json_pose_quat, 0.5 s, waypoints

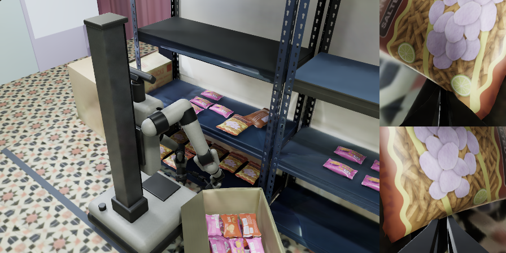R 218 -188 99, -44 42 -79, 82 -18 -54, 8. L 210 -50 103, -45 -42 -79, -63 -48 61, 7. Camera -892 -1052 1592, 63 53 -56, 65 -76 0
{"right": {"position": [0.218, -0.188, 0.099], "rotation": [0.317, -0.765, -0.558, 0.054], "gripper": 0.008}, "left": {"position": [0.210, -0.050, 0.103], "rotation": [0.302, 0.853, -0.410, -0.119], "gripper": 0.007}}

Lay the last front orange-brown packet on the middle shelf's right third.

{"right": {"position": [0.228, -0.185, 0.117], "rotation": [0.321, -0.762, -0.560, 0.056]}, "left": {"position": [0.222, -0.051, 0.121], "rotation": [0.312, 0.849, -0.410, -0.115]}}
